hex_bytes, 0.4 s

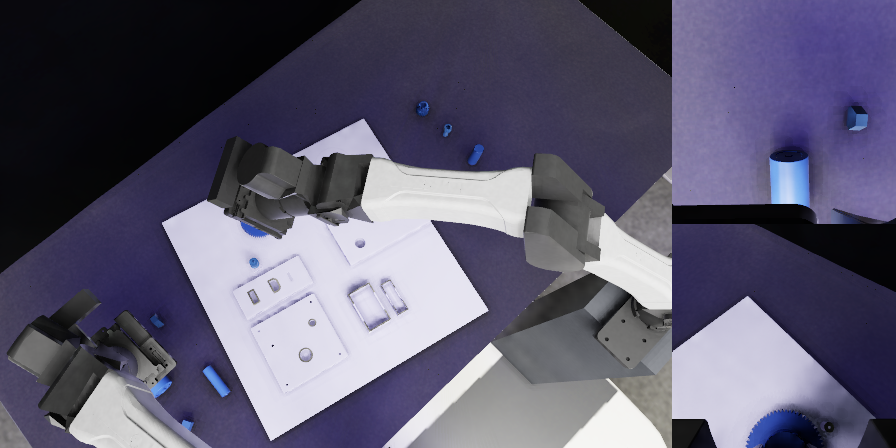R -121 847 277, -67 73 16, 24 1 97, 30. L -268 830 23, -18 96 19, 71 -1 70, 61. Camera 880, 0 95 30, 100 0 0

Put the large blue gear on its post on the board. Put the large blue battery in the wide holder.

8277FE7E87F4783813FFF7F08038EA8138117F52CA
